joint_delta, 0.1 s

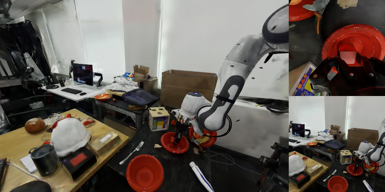R joints -18 61 12 -107 -44 175 0, 591 12 40, 15 8 -99, -48 88 -1, 48. Camera 323 524 565, 70 -62 -36, -66 -75 1

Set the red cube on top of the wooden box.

R469441529447503480492460
